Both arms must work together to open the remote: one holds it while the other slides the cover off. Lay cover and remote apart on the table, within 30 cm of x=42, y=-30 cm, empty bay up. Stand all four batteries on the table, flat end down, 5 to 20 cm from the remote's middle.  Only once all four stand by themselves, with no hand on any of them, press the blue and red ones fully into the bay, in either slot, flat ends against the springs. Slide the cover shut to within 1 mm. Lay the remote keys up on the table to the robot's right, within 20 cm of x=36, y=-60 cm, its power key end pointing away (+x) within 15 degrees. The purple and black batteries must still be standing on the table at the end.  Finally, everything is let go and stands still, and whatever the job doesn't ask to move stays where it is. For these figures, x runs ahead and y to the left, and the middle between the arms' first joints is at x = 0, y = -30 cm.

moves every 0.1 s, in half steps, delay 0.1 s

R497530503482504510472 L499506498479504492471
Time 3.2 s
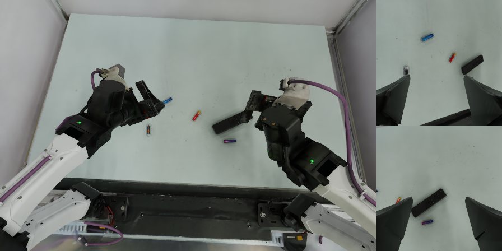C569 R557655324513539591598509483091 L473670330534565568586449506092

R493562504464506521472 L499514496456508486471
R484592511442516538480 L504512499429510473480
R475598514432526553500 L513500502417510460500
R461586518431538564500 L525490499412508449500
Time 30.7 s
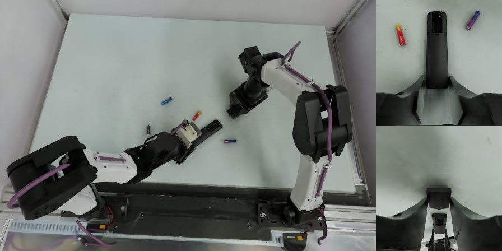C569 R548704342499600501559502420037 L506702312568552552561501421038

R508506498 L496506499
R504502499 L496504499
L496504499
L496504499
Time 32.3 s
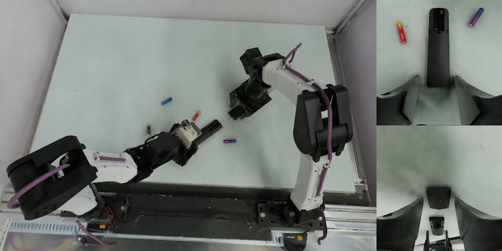C569 R550705341500600501560501420054 L505703312566554553562501421061

R495456489499506504500 L474474483494500508500
R489440478502512508500 L471462486492498509500
R473432464512532519500 L455462495478488517500
R456426448520550534500 L440468507464476527500
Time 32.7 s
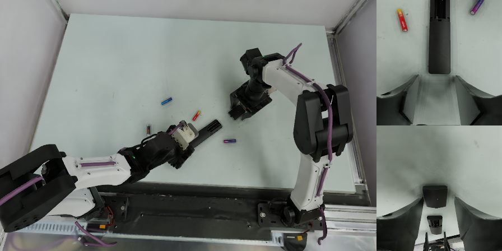C569 R550704338500600499557499418054 L499701308560563549562502422061

R446436422518564540500 L430474523449462534500
R439448420517570545500 L418484524439454539500
R441468428511566543500 L412496520428448540500
R445482433504562541500 L409504517420444540500
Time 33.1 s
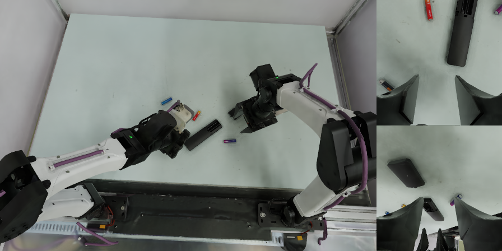C569 R547699321488599505530509405054 L490695315538582542577496437061

R457490452499550532500 L410510512418440539500
R466496462497542526500 L415506510417438535500
R471490486499528519500 L426504511422440532500
R474486497503518516500 L436502515427440528500
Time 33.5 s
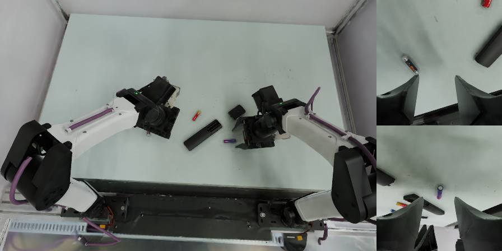C569 R545701312481598505508507401054 L477696321511598514594494467061

R476478509504510513500 L446506514438448523500
R478478509505504511500 L455508511447454518500
R480480504505502509500 L468514505458464512500
R480480504505502509500 L479518506467470510500
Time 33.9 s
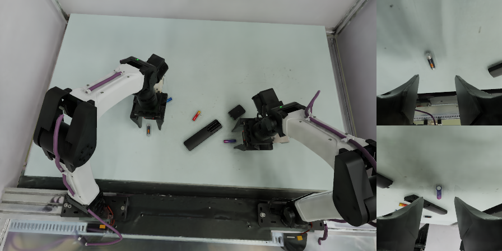C569 R544701313479598506504507400054 L469698326499599488600500492061

R482482503505500509500 L490512503480482504500
R488486501502500506500 L496506501490488501500
R494494500 L501500502496494499500
L504500507
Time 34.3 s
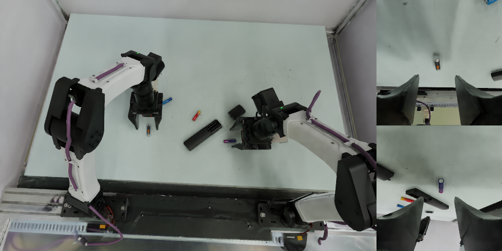C569 R542698313476597508504509400054 L468699325497598479600503498061

L503500510
L503502510
L502504508
L502504506
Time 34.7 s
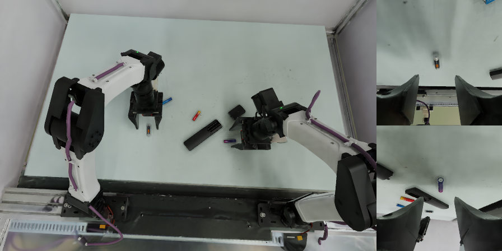C569 R542698313475597508504509400054 L468699325498598478600502499061

L502504506
L501502504
hold
hold
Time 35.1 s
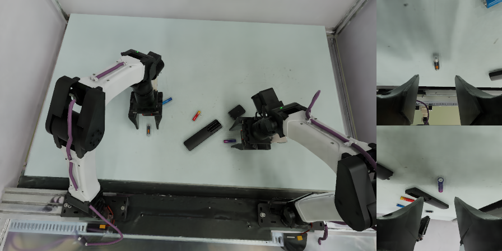C569 R542698313475597508504509400054 L468699326498598478600502500061

hold
R499512502498500499478
R498520501493500496478
R498524501493500496484
R498526501492500494500
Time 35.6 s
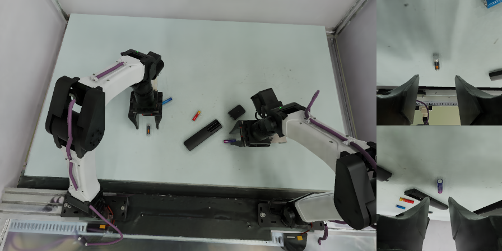C569 R542700313476597505504507400032 L468699326498598478600502500061

R501522504493502496500
R500522506494502495500
R502522506494502495500
R502524506494502495500
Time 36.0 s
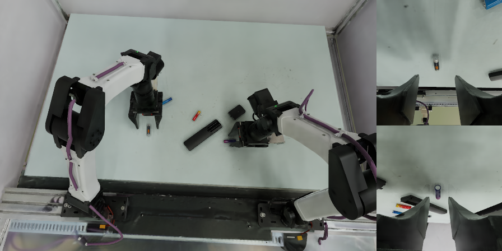C569 R541703312477597502505503400032 L468699326498598478600502500061

R502522506494502495500
R500516508497502497500
R500510508
R500504508
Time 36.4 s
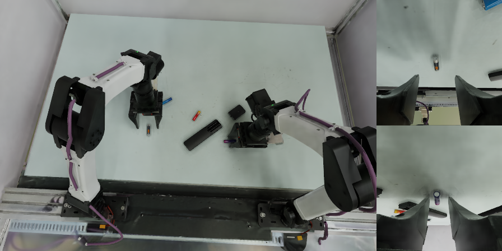C569 R541705312478598499505500400032 L468699326498598479600502500061

R500504506
R500504506
R501506504
R501504504
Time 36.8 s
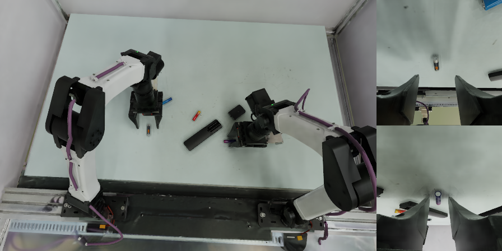C569 R541705313478598499504500400032 L468699326498598479600502500061

R502502501
hold
R502500501499500498468
R502500499499500498468
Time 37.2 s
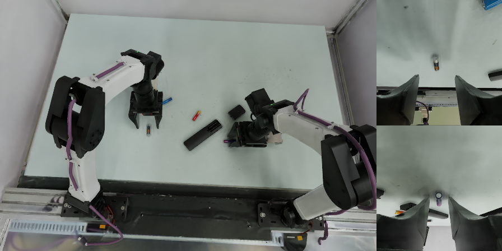C569 R541706313479598499504500400020 L468699326498598479600502500061

R500500500499500498480
R501500498498500501492
R501502496498500501492
R501500496498500501492
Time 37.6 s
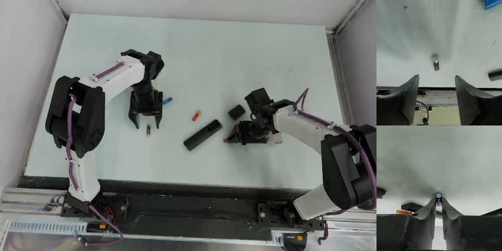C569 R541706313479598500504500400009 L468699326498598479600502500061

hold
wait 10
R501482502
R499462502502498501492
R490442522521480502492
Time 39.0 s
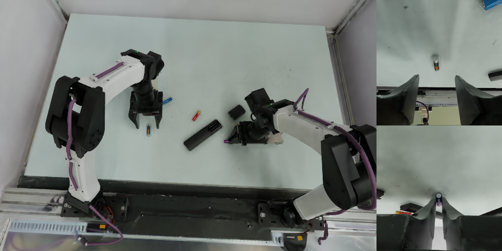C569 R542705312480598498504498400009 L468699326498598479600502500061

R480422544541462505492
R467422570568442505492
R458432590585430506492
R456448592592424500492
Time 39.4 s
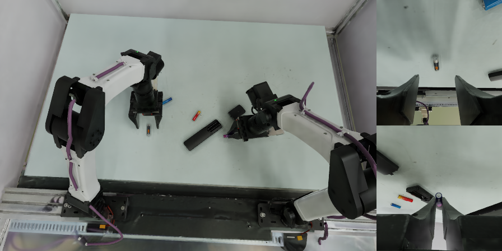C569 R538697318476596512522518404009 L468699326498598479600502500061

R457456594597422496492
R461460587597424490492
R463460580598426486492
R462456582601428481492
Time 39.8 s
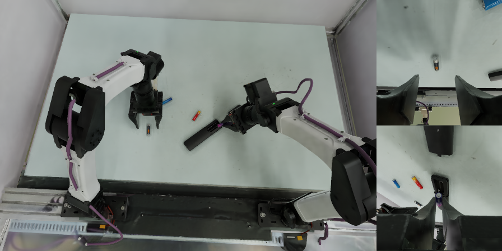C569 R533694328469587537553549430009 L468699326498598479600502500061

R460448585606432479492
R461442587610436476492
R461438587613440473492
R462432589616446470492
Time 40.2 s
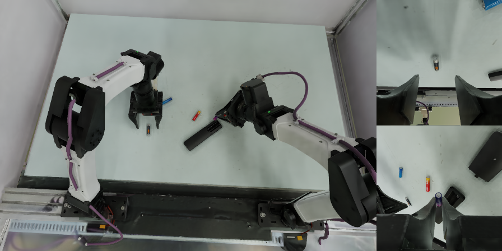C569 R529692336461572558574562474009 L468699326498598479600502500061

R461430587618452469492
R462434584618458467492
R466434581619464467492
R470442576615470464492
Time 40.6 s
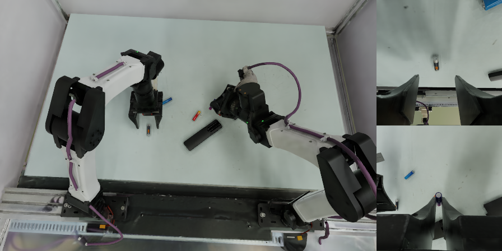C569 R524690345454548575584550519009 L468699326498598479600502500061

R474446568610476463492
R479456556597482463492
R484464546586486466492
R492476536569490471492
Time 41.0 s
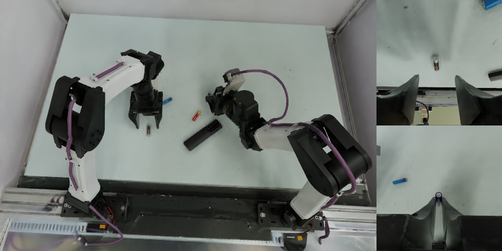C569 R521693352450529582587521545009 L468699326498598479600502500061

R498486528553492476492
R499488519539496484492
R499484511529498493492
R498482507525498499492
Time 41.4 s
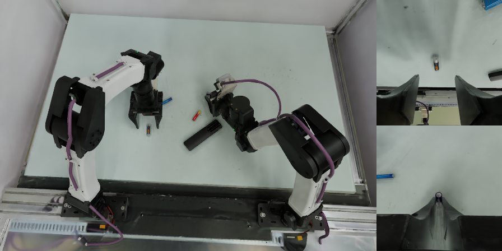C569 R521698354450525583586505550009 L468699326498598479600502500061

R497484505520500503492
R499492502515500502492
R500498500513500500492
R499502498511500501492
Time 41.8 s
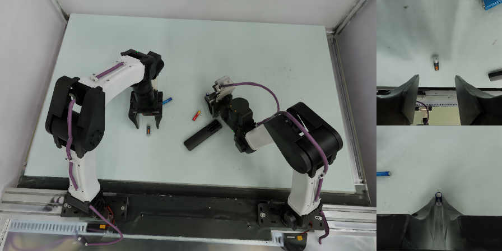C569 R521700355450524583586503551009 L468699326498598479600502500061

R501508498508500500492
R503508495
R503508495
R504508493
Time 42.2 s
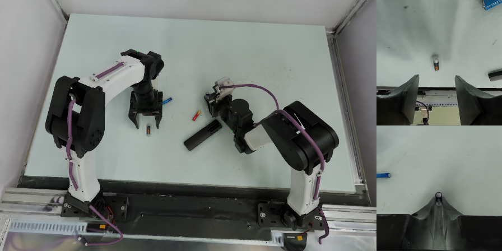C569 R521700355450521584586503551009 L468699326498598479600502500061

R504508493
R504508493
R504508493
R504508493
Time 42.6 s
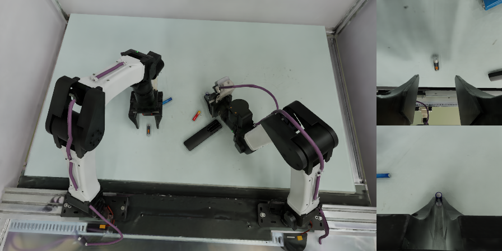C569 R520700355450520584586502551009 L468699326498598479600502500061

R504508493
R505508494
R503508495
R501508498
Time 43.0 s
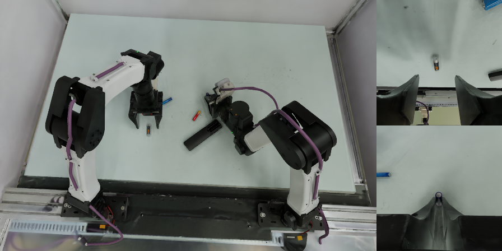C569 R521700355450519584586501551009 L468699326498598479600502500061

R501508498
R501506498
R501506498
R501508498
R501508498
R501506498
R501506498
R501508498
R501504498495500497526 L504500505509500495473
R501502498498500499526 L505500511518500490473
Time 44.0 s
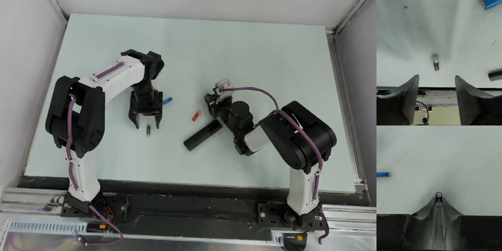C569 R521700355450519584586501551011 L468700326498598479600502500054

R501502498498500499522 L504498507518500490480
R495476510507500504500 L504490507518500490500
R499468498506498505500 L506488513517500493500
R506462486507498504500 L505492511511500495500
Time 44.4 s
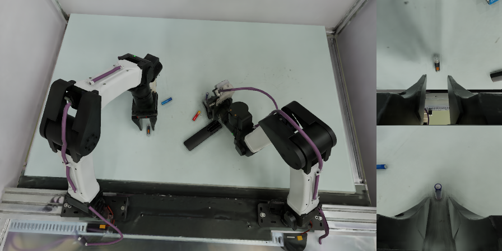C569 R522703353451524584586501550033 L468700325501599483600499500034

R513452473506498505500 L505496509507500496500
R518442468505498503500 L505496509507500496500
R510426478508498506500 L504496507507500496500
R503408491513498509500 L502494508505500496500
